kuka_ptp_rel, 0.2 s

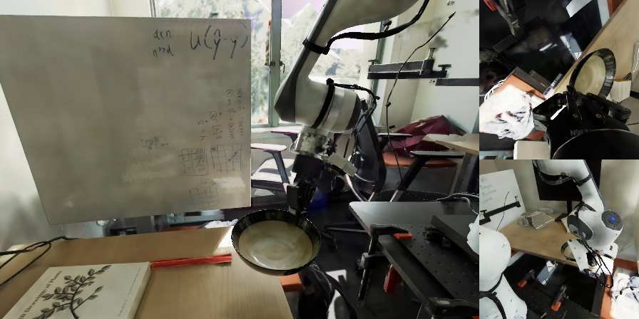R joints 16 21 -39 -146 81 141 -58, 401 -132 112, 27 36 -89, 56 70 45, 6. Camera 528 379 455, 2 -94 -33, -100 -2 -1

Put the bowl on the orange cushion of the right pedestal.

PTP_REL {A1 -2.27, A2 0.62, A3 -0.91, A4 0.55, A5 -1.28, A6 -1.08, A7 -0.56}
GRIP(0.0)
